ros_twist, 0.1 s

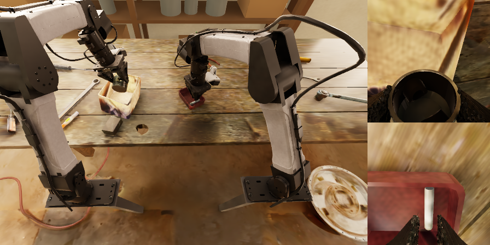R 370 -68 40, -1 -1 -100, -87 -49 1, 18. L 397 237 111, -3 -20 -98, -10 -98 20, 54. Camera -89 0 555, 54 -2 -84, -2 -100 1

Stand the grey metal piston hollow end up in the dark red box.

right_twist: {linear: {x: 0.017, y: -0.074, z: 0.038}, angular: {x: 0.00, y: 0.03, z: -0.18}}
right_gripper: {position: 0.018}
left_twist: {linear: {x: 0.000, y: -0.075, z: 0.113}, angular: {x: -0.16, y: -0.40, z: -0.17}}
left_gripper: {position: 0.014}
